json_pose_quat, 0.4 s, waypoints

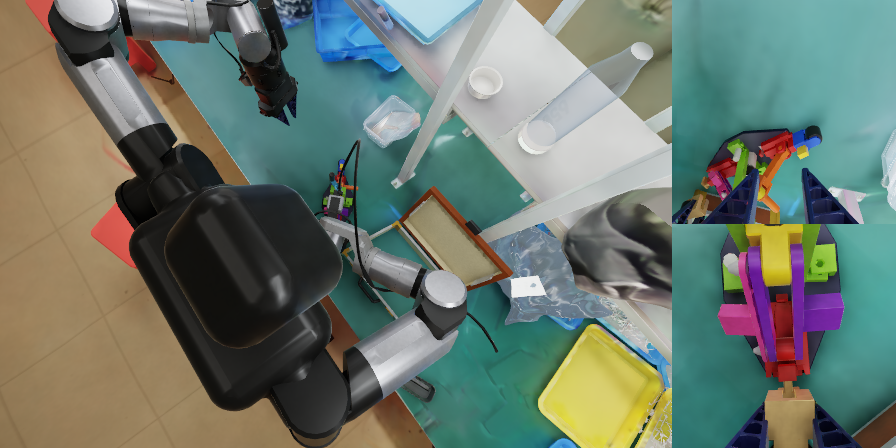R 235 68 86, 27 31 -91, 71 -70 -2, 26. L 299 371 240, 5 -16 -99, 95 33 0, 28. Camera 118 -109 1044, 13 19 -97, 81 -58 0
{"right": {"position": [0.235, 0.068, 0.086], "rotation": [0.091, -0.903, -0.375, -0.189], "gripper": 0.026}, "left": {"position": [0.299, 0.371, 0.240], "rotation": [0.070, 0.578, 0.811, -0.051], "gripper": 0.028}}

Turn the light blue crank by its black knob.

{"right": {"position": [0.232, 0.071, 0.083], "rotation": [0.088, -0.893, -0.396, -0.192], "gripper": 0.000}, "left": {"rotation": [0.070, 0.579, 0.811, -0.051], "gripper": 0.029}}
